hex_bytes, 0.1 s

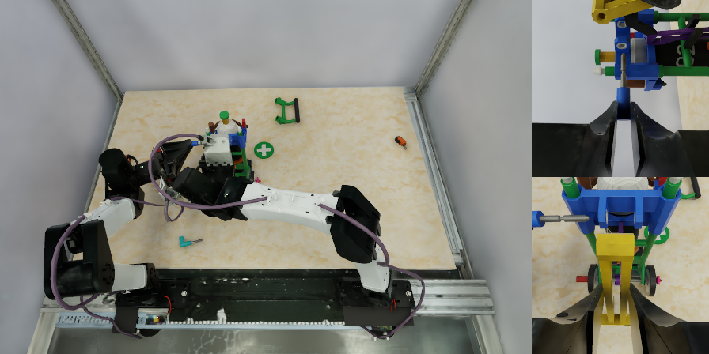R -143 739 450, -2 37 93, 100 3 1, 24. L -235 713 502, 93 0 38, 0 100 0, 14. Camera 946, -3 87 49, 100 4 0

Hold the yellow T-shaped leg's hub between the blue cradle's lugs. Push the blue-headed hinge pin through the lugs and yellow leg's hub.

7F7803801800800800E13800800800800800800FEB
